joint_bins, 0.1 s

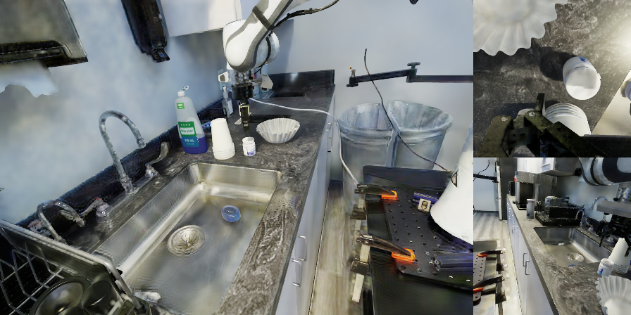R joints -29 26 8 -107 -6 133 -39, 597 -230 111, 1 -1 -100, -34 94 -1, 87. Camera 286 526 430, 39 -79 -47, -92 -37 -14

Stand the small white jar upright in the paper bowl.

128 128 128 128 128 128 128 254
